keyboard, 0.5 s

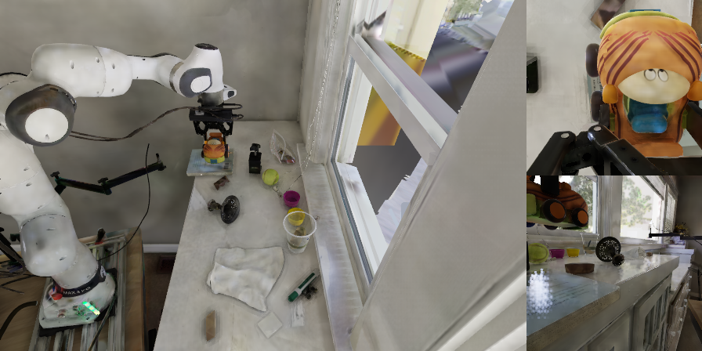R -179 617 899, -3 100 1, -100 -3 -1, 65. Camera 753, 0 66 75, 100 0 0

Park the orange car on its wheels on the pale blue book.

> a9 f6 w14 q1 x40
